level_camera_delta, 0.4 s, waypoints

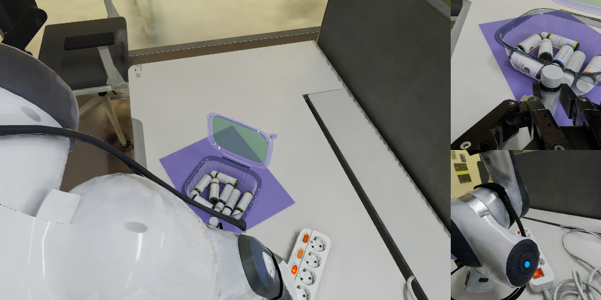R -26 724 332, -11 42 90, 99 -1 12, 23. Camera 779, 0 78 62, 100 0 0

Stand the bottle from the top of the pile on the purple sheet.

R499499501500500500481
